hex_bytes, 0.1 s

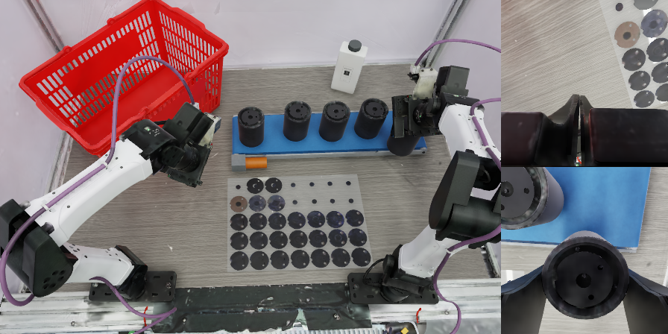R 391 817 572, -5 82 58, 100 -1 9, 72. L -145 777 414, 14 91 38, 93 1 -37, 0. Camera 945, -2 87 50, 100 2 0

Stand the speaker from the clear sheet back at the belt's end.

88285C8B77CE8358344C6800800800800800800FFF
